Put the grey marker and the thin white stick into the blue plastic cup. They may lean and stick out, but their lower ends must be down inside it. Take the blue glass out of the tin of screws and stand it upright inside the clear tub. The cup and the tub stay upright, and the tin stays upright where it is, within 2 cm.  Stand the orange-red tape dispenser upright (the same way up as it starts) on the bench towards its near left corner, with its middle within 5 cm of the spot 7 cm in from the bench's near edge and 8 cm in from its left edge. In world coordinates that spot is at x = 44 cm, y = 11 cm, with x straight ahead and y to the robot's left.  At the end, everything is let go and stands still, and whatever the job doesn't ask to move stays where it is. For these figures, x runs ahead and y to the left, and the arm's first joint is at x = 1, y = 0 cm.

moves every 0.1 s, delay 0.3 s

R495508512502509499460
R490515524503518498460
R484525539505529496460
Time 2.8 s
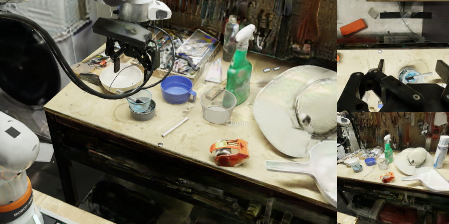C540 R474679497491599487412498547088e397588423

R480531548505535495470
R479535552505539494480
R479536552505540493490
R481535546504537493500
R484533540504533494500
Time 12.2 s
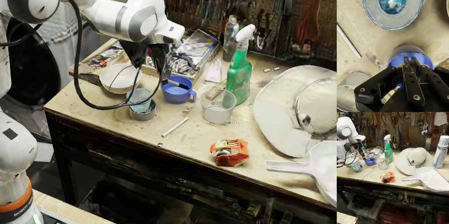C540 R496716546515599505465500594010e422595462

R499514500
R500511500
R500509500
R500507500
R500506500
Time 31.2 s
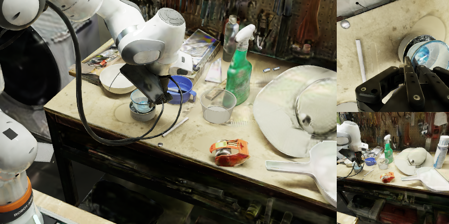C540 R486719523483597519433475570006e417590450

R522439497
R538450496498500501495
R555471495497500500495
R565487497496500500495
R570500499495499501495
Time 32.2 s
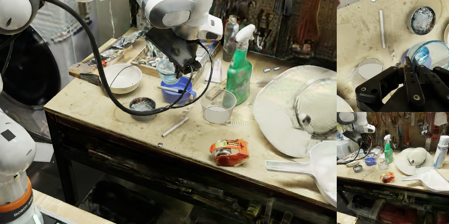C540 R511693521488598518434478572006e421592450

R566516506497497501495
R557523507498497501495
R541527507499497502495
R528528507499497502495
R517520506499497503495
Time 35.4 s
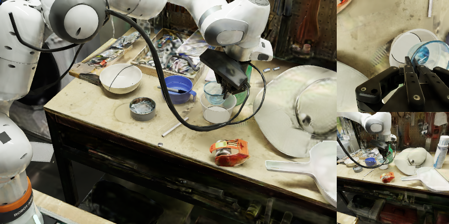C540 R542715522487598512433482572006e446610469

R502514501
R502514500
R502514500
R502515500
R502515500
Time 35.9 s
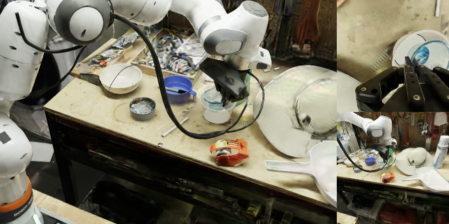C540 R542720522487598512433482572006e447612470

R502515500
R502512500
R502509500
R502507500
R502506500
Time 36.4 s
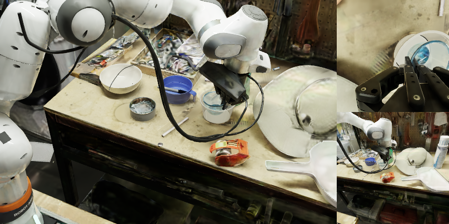C540 R542723522487598512433482572006e448613471

R501505500
R500504499
R500502499
hold
hold
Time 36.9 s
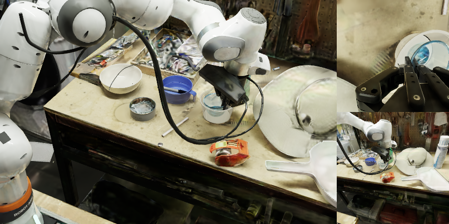C540 R543725522488599513432483571006e448613471

hold
hold
R500500500499500501514
R500499500499500501508
R501483498499500501507
R502467497
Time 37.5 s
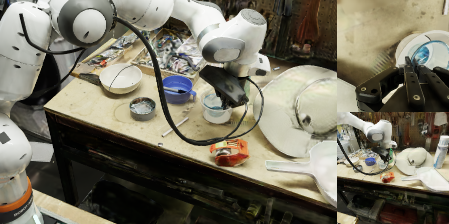C540 R543725522488598513432482571006e448613470

R489453495499499498500
R475444492499499495500
R453454489498499491500
R433469486498500489500
R421487485498501487500
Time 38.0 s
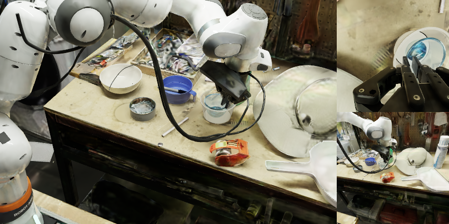C540 R543717522491599514431483570013e444609468

R415498483498501487500
R424509482499502489500
R435515482500502491500
R455517484500502494500
R470518486500502496500
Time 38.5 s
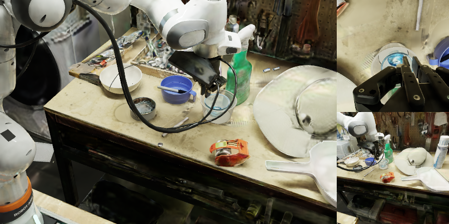C540 R522711521506599512428496569013e428596459

R484511491500502497500
R493504495
R498498497
R499495499
R500494499
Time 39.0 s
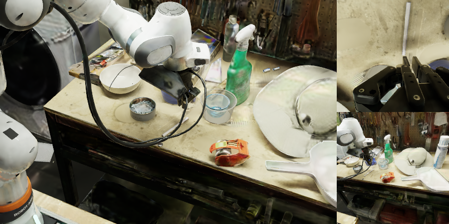C540 R510718518511599513427499569013e420592452

R499495499
R499497499
hold
hold
R500501498
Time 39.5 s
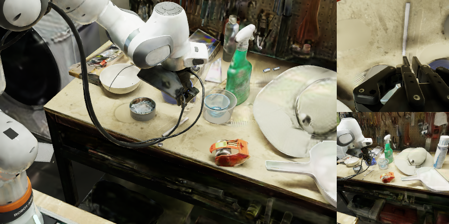C540 R510716518513598513428500570013e420592452

R500501499
hold
hold
hold
R502515502499500501513
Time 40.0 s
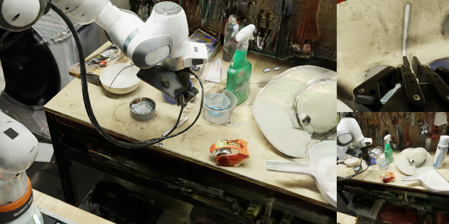C540 R510717517513598513429500570013e420591451

R504526504499499501513
R505529504499499501510
R507533507
R509532509
R510529510
R510525510
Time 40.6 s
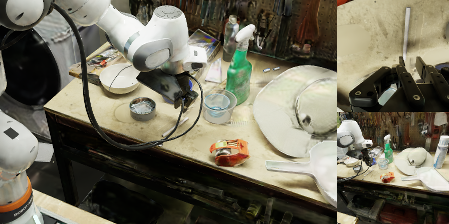C540 R509722517511599511429500571026e421593454

R510519510
R510516510
R511514510502498499500
R511514510502498499500
R511513510
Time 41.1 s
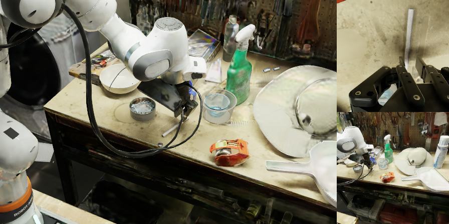C540 R509729517511599510429500571026e425595459

R511513509
R511512509
R511511508
R511509508
R511508507
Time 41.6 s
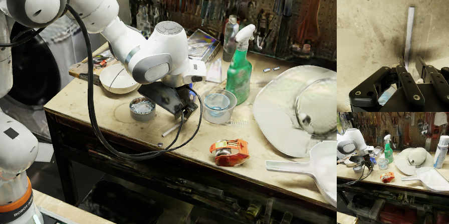C540 R509732518511599511429500570026e426596461

R511506507
R511506507
R510505507
R510505507
R509505505
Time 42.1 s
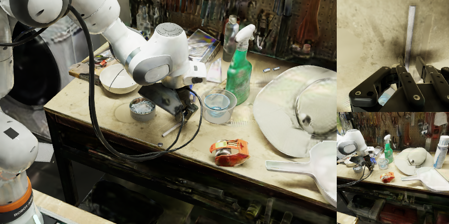C540 R510733518511599511429500570026e427597462

R507505503
R504503502
R500500500
R500500500
hold
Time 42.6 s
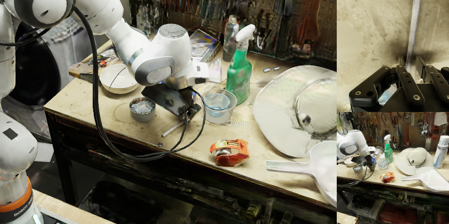C540 R512734520512599512428500570026e428598463

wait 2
R498500499
R498500499500500500474
R498500499500500500474
R498500499500500500477
R497500499500500500487
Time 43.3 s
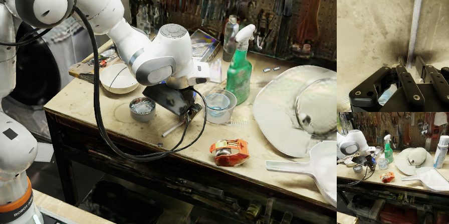C540 R513734520512599512428500569023e429598463

R497500499500500500492
R497500499500500500492
R497500499500500500492
R497500499
R497500499
R497500499
R497500499
R496490497
R495479496
R493459494
R492439491
R490422488
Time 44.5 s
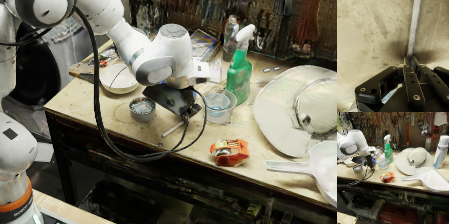C540 R512734520512598513428500569008e427597461

R487412485
R488409489502507499493
R489411495503511497493
R496431514507522491493
R503451532510530487493
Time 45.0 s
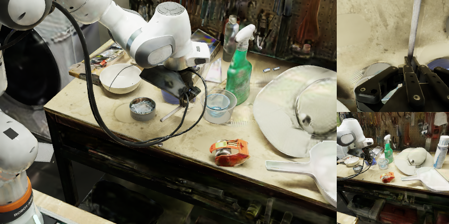C540 R511711519513598513427500569008e419592451

R508474542511534484493
R508491536509528486493
R512499533507527487493
R516500525506522489493
R521501528505524487493
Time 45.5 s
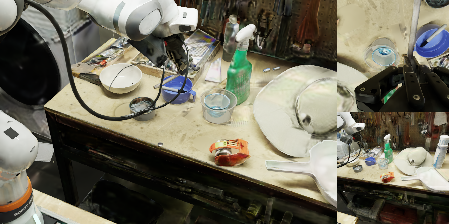C540 R510692530532593518450501587008e411588443

R523500528505522488493
R526500536505525485493
R526499534505522487493
R527511536503522487493
R527522538502522487493
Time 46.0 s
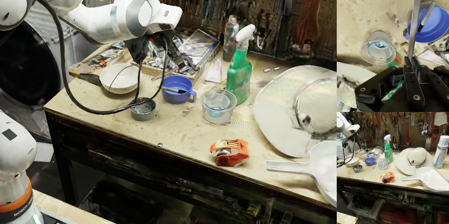C540 R510694540548587513474500596008e414590449

R525526533501518489493
R523526529500514491493
R522514519500509493493
R522502511500507494493
R521493505500505495493
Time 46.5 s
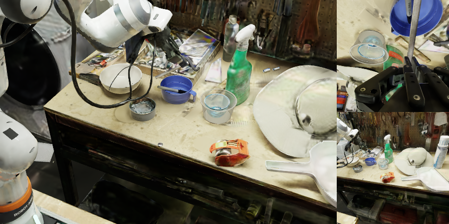C540 R512704551559581504493500600008e420594459

R519489502500504495493
R517489501500504495493
R516490500500504495493
R514492501500503496493
R509496501500502498493
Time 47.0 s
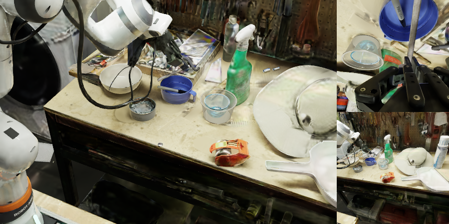C540 R515706553561579503496499600008e423596465

R505500501
R501501501
hold
hold
hold
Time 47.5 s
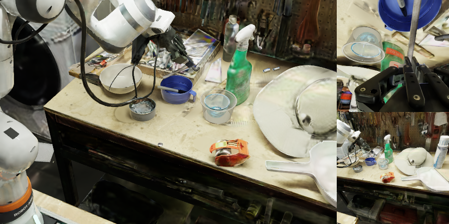C540 R518704553563577501499499600008e423597465

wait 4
R500513499
R500523499
R500527500
R500531501
R500528503
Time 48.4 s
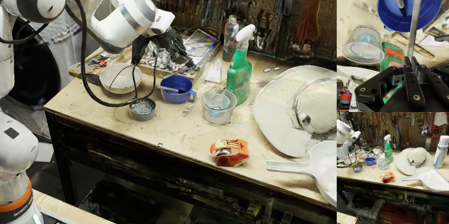C540 R518706553564577501499500600008e424597466

R500524504
R501520505
R501517505
R501512506
R501510506
